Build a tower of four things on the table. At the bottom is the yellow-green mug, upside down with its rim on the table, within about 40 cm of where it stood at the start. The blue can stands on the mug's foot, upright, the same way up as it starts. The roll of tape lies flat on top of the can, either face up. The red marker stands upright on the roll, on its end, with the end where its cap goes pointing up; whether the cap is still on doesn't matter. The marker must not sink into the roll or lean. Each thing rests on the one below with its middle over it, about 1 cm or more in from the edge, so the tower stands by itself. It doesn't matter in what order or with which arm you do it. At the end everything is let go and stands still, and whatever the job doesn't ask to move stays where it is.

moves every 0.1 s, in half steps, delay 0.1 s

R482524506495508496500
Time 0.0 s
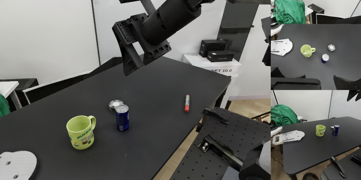C534 R496555349442566549565500576074

R466548509489518489500
R458566512485522485500
R452582516481530483500
R452578521485538485500
R455564518488538488500
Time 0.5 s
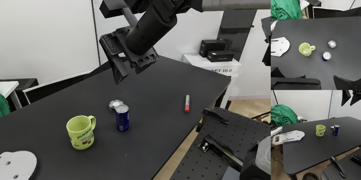C534 R489564351452573549571500570074

R455564518487540490500
R455568520487542490500
R461566516487538490500
R463574510483538488500
R459576509483538488500
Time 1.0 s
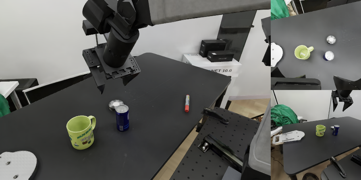C534 R479575354467579552584500554074

R461566510486534492500
R460572507484536491500
R457574508482540490500
R463560506487532495500
R464558504486532496500
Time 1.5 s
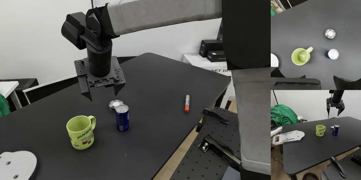C534 R470585358482585549594500535074

R462552503485532496500
R450554509486534498500
R452560506484536497500
R461564505484536497500
R464562508485534500500
